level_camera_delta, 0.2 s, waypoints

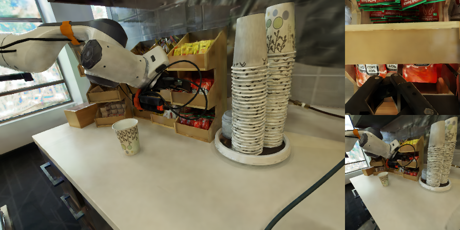R 23 155 621, 61 46 64, -72 -1 69, 58. Camera 338, -5 38 92, 99 12 0

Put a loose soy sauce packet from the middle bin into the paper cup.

R507501505501502498501
